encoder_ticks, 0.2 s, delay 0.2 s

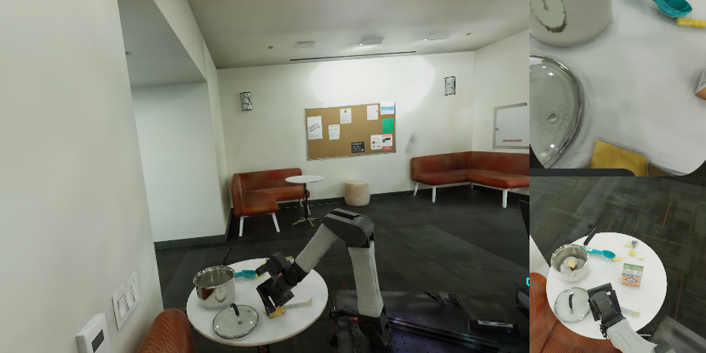R joints -24 96 43 7 9 7, 338 -177 14, 56 -43 -71, -59 -81 3, 61. Camera 138 696 646, 21 -97 -14, -98 -20 -9
1772,3144,2539,2130,2156,2128,61

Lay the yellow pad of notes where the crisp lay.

1781,3147,2520,2189,2157,2148,45
